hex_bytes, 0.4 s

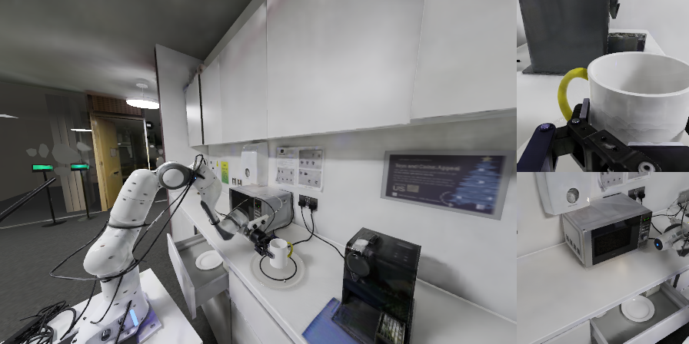R 96 469 650, 71 14 -69, -69 -1 -72, 82. Camera 562, 0 14 99, 100 1 0

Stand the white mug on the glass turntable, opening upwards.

8027FA7F980180C7F9838
